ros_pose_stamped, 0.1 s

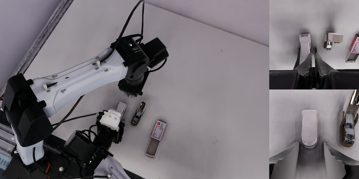R 232 117 19, 91 1 -41, 2 -100 4, 45. L 324 98 108, 10 0 -99, 0 -100 0, 3. Camera 143 11 759, 29 12 -95, 40 -92 1
right_pose: {position: {x: 0.2325, y: 0.1169, z: 0.0194}, orientation: {x: 0.839, y: 0.020, z: 0.543, w: 0.009}}
right_gripper: {position: 0.0450}
left_pose: {position: {x: 0.3244, y: 0.0983, z: 0.1082}, orientation: {x: 0.999, y: -0.001, z: 0.051, w: 0.002}}
left_gripper: {position: 0.0026}

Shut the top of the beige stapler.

right_pose: {position: {x: 0.2110, y: 0.1138, z: 0.0315}, orientation: {x: 0.842, y: 0.022, z: 0.540, w: -0.001}}
right_gripper: {position: 0.0459}
left_pose: {position: {x: 0.3403, y: 0.0716, z: 0.1118}, orientation: {x: 0.996, y: -0.023, z: 0.081, w: -0.005}}
left_gripper: {position: 0.0024}
